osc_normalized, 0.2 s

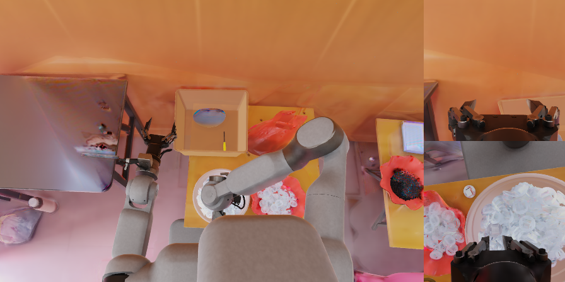R 263 -63 122, 12 -25 -96, 16 96 -23, 23. L 539 207 279, 96 -15 -26, -15 -99 1, 88. Camera 80 26 1328, 34 0 -94, -1 -100 0

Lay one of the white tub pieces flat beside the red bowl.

[-0.003, -0.004, -0.021, 0.000, 0.000, 0.000, 0.47, 0.000, 0.000, 0.000, 0.000, 0.000, 0.000, -1.00]
